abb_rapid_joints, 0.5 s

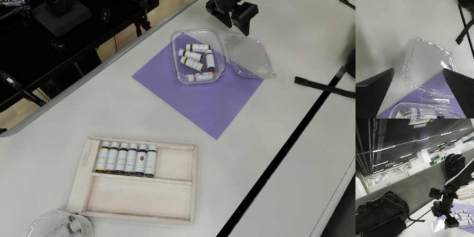R joints 34 139 110 -28 4 -39, 501 318 72, 48 24 -84, 85 -37 38, 85. Camera 730 -216 544, -30 33 -89, 74 67 0
MoveAbsJ [33.6,139.4,110.1,-27.9,3.8,-39.1], vmax, fine, tool0;
g_MoveTo 84.8;

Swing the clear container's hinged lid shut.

MoveAbsJ [39.0,139.2,96.7,-1.1,18.3,-52.7], vmax, fine, tool0;
g_MoveTo 85.7;
